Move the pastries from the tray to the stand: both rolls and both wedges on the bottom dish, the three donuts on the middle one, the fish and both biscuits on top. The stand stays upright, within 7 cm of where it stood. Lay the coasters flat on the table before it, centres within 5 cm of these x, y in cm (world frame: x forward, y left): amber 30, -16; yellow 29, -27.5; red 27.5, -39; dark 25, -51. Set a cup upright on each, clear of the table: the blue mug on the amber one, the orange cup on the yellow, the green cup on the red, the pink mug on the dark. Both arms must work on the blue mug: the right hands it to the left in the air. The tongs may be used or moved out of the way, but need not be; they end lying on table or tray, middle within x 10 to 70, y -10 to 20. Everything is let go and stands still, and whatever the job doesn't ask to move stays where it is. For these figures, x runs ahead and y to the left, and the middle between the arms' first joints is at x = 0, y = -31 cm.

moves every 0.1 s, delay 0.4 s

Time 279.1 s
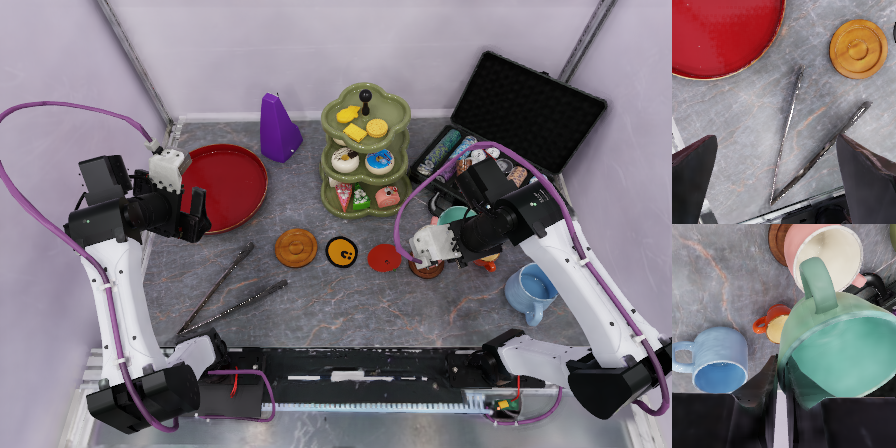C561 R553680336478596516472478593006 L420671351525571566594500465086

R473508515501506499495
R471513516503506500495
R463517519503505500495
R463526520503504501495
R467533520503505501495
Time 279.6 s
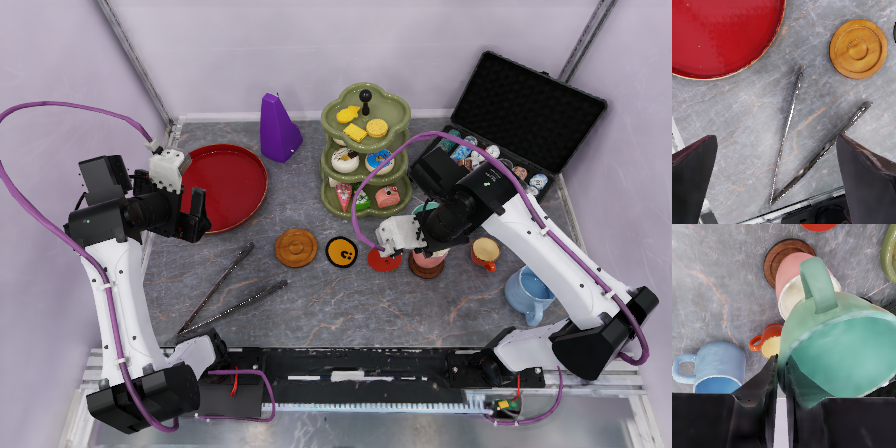C561 R541681339481598511473484595006 L420671351525571566594500465086

R471537519504505501495
R478545514503504500495
R482550512503503500495
R485552511503503500495
R488537510504503501495
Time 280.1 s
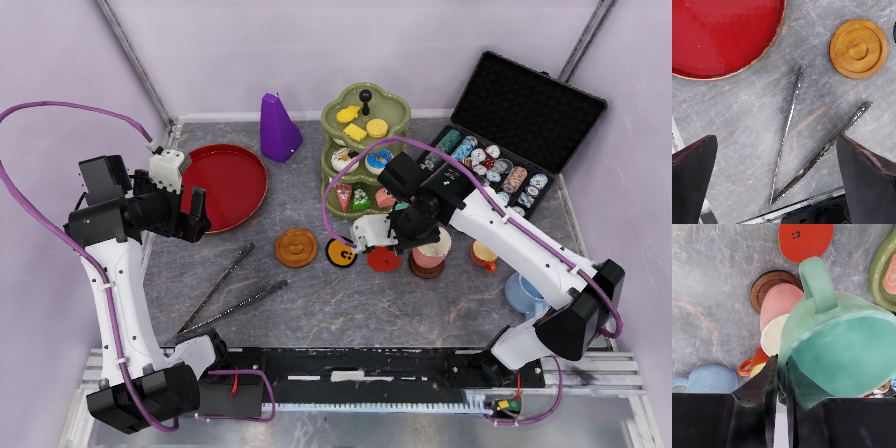C561 R531688343481598511474484595006 L420671351525571566594500465086

R487536511504503501495
R488538510504503502495
R490543508503503501495
R493539506502502500495
R492533506503502500495
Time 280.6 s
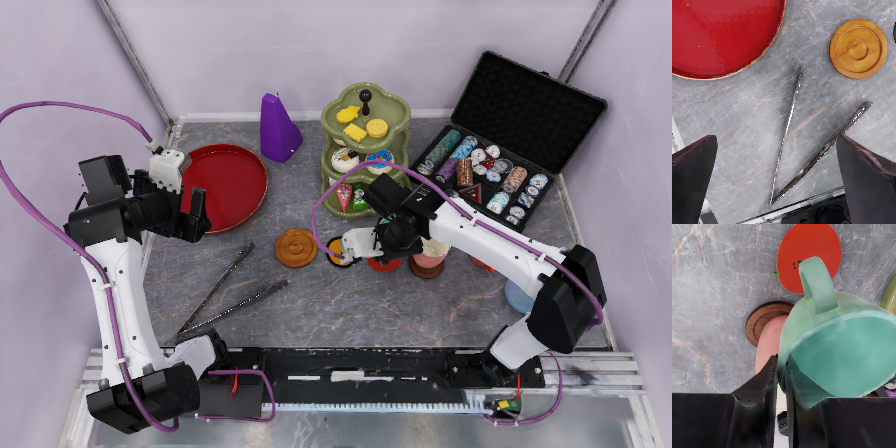C561 R526705345482598511474484595006 L420671351525571566594500465086

R492527506503502501495
R494526504503502500495
R497525503502502500495
R498520502502502499495
R499517502502502499495
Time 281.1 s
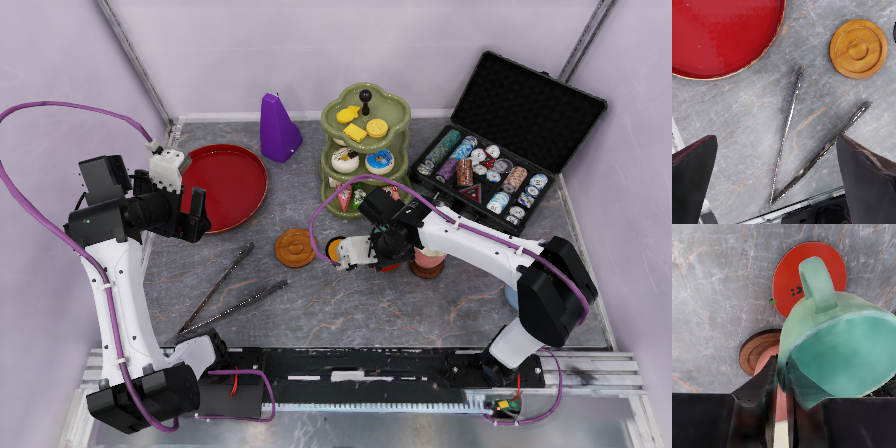C561 R524716346481597512475484595006 L420671351525571566594500465086

R499516502502502499495
R501518500501502499495
R502518499501502498495
R502517499501502498495
R501516500501502498495
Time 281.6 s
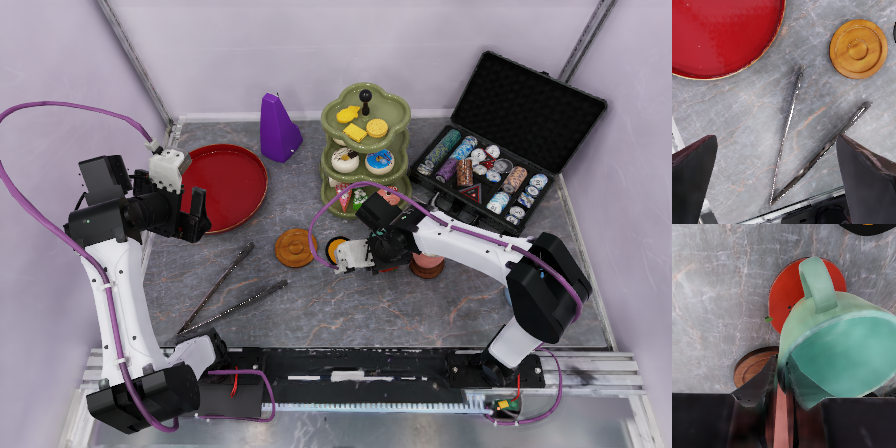C561 R523721347480597513475482595006 L420671351525571566594500465086

R501514499501503499495
R502512499501502498495
R502510498501502498495
R502509499
R502509498
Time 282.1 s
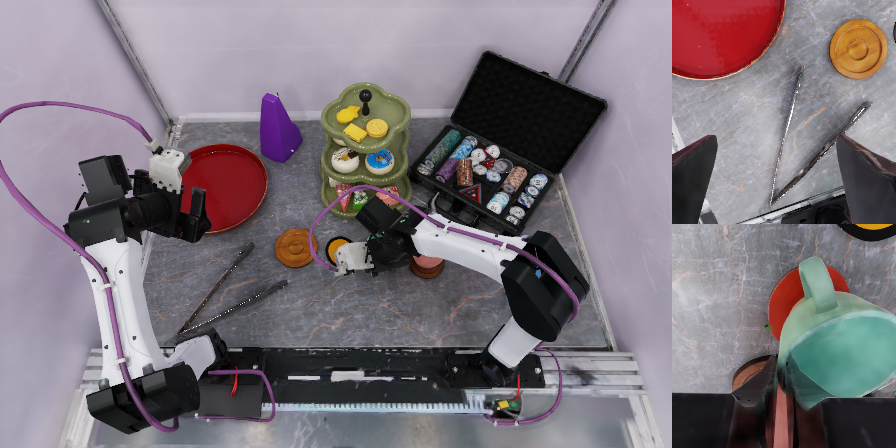C561 R522724348480597513475482595006 L420671351525571566594500465086

R502509498
R503508498
R502505499
R501502501
R501502501
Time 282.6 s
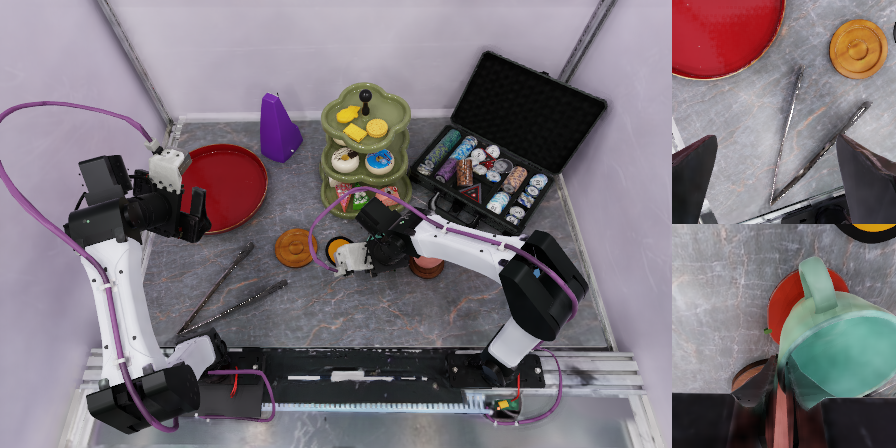C561 R522725348480597514475481595006 L420671351525571566594500465086

R502502500
R502502500
R502502499
R501502499
R501501499
